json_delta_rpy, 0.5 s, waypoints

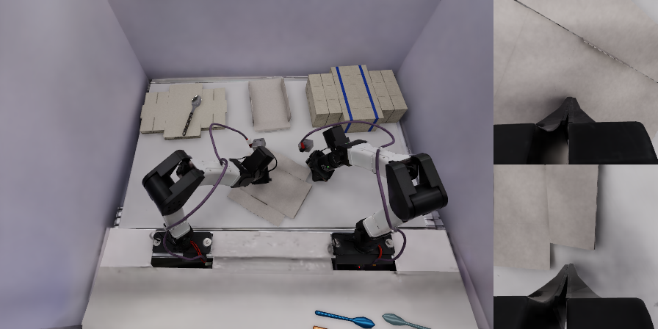R 240 -168 22, 12 48 -87, 83 -53 -17, 0. L 247 12 19, 52 -33 -79, -5 -93 36, 0. Camera -195 47 964, 46 4 -88, 1 -100 -4

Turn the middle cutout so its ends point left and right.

{"right": {"position": {"x": -24.4, "y": 19.9, "z": -2.0}, "rotation": {"roll": -0.4, "pitch": 0.2, "yaw": -12.6}}, "left": {"position": {"x": -4.0, "y": -1.8, "z": -5.1}, "rotation": {"roll": -0.9, "pitch": 0.6, "yaw": -0.3}}}
